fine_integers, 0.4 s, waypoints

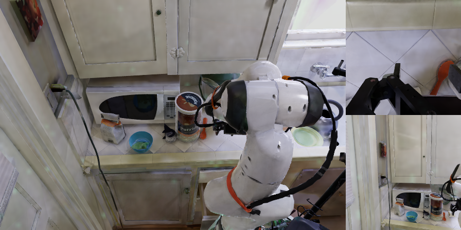R 293 -336 102, 18 -1 -98, 69 71 12, 71. Camera -80 400 1077, 48 -49 -73, -71 -70 0
29307,-33627,10238,11241,27532,903,7132

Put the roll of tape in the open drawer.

34633,-39652,10044,10474,26907,933,7091
